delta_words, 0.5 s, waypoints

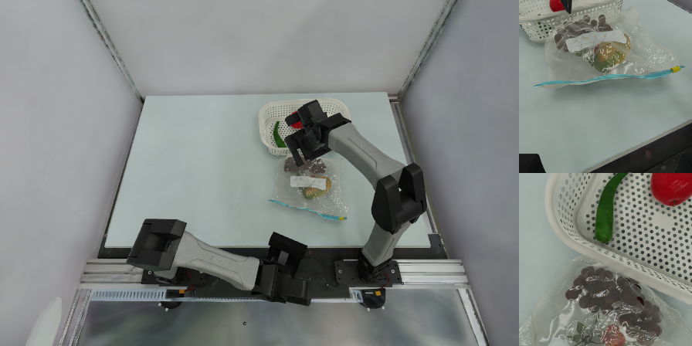R 137 818 518, -19 91 37, 88 -1 47, 74. L 54 862 223, 34 51 79, 91 2 -40, 38. Camera 955, -3 87 50, 100 3 0

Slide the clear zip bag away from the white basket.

R right 2 down 36 near 6 tipnear 1 close 1 L near 1 tipaway 0 close 1
